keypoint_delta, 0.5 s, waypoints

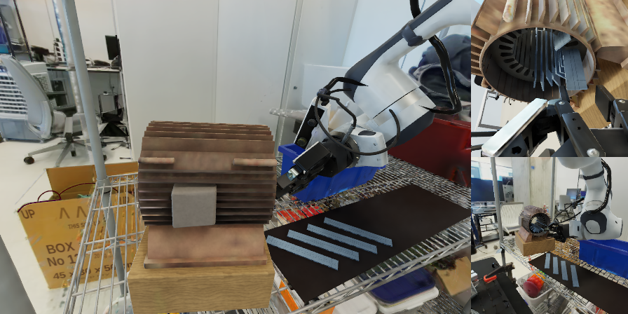R 98 222 364, -81 26 -53, -3 87 48, 36. Camera 365, 3 42 91, 100 -7 0

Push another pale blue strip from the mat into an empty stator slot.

R497496492502517508501480488
